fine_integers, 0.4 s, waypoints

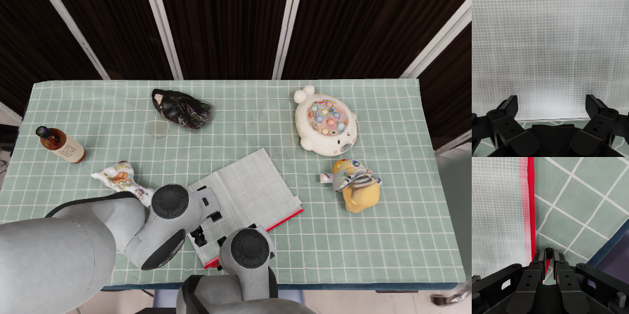R 249 -35 26, -7 12 -99, -85 -52 0, 9. L 356 73 17, -1 0 -100, -88 -48 1, 85. Camera 251 -48 872, 35 0 -94, 0 -100 0
24906,-3473,2564,-26729,14973,1877,890,35576,7341,1719,26957,-16045,-58,8494

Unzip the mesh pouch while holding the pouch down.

24969,-3373,2900,-26739,14980,1888,0,35574,7376,877,26955,-16037,-53,8494
